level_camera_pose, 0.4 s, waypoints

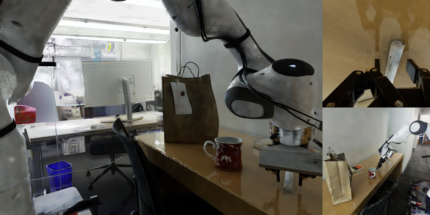R 346 273 560, 27 87 41, -85 1 53, 48. Camera 297, 0 12 99, 100 3 0
R587568390527587541415501553048

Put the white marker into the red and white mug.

R588570390528587541416502554048
